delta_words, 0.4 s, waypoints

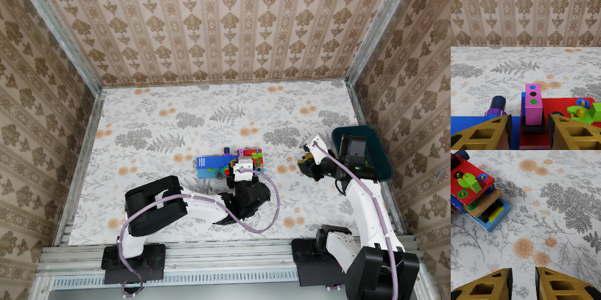R 234 790 405, -50 67 55, 74 0 67, 19. L 32 811 415, -4 16 99, 100 -3 4, 29. Camera 939, -2 87 49, 100 2 0

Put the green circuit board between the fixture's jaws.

R right 11 away 2 tipnear 2 cw 8 open 42 L right 0 tipaway 0 close 1
